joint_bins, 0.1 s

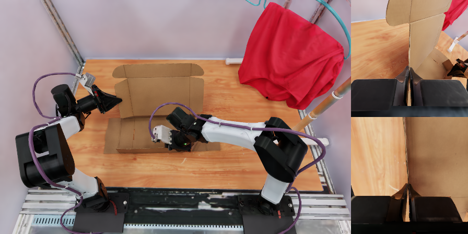R joints 54 104 66 -27 -15 -34, 207 22 39, 2 47 -88, 100 1 3, 2. L joints 19 90 41 30 71 -3, 371 264 166, 61 -79 -11, -71 -60 38, 2. Camera -117 12 855, 51 2 -86, 2 -100 -2

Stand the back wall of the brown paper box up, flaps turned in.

128 128 128 128 128 128 0 127 130 130 128 127 127 0
